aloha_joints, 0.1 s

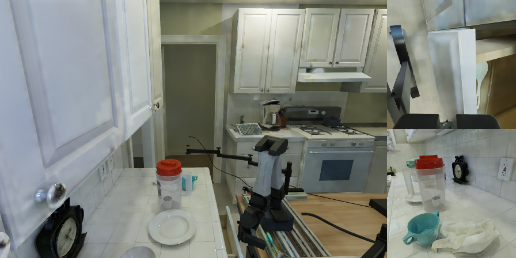R joints 42 104 22 8 15 -41, 203 84 120, 38 -2 -93, 92 -15 37, 0. Camera 464 861 871, -6 -96 -26, -100 6 0
[0.733, 1.820, 0.379, 0.147, 0.268, -0.724, 0.00]

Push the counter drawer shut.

[0.736, 1.921, 0.357, 0.427, 0.389, -0.768, 0.00]
